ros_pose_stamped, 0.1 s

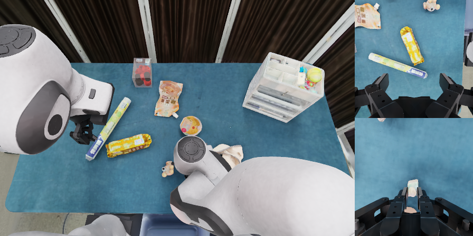R 273 -11 49, -1 1 -100, -95 -33 0, 16. L 330 255 325, 1 1 -100, -100 -1 -1, 85. Camera 162 7 861, 36 4 -93, 12 -99 0
right_pose: {position: {x: 0.2727, y: -0.0110, z: 0.0493}, orientation: {x: -0.814, y: 0.580, z: 0.005, w: 0.001}}
right_gripper: {position: 0.0159}
left_pose: {position: {x: 0.3305, y: 0.2548, z: 0.3250}, orientation: {x: -0.712, y: 0.702, z: 0.001, w: 0.008}}
left_gripper: {position: 0.0849}

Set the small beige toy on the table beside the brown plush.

right_pose: {position: {x: 0.2732, y: -0.0141, z: 0.0440}, orientation: {x: -0.810, y: 0.587, z: 0.001, w: -0.001}}
right_gripper: {position: 0.0003}
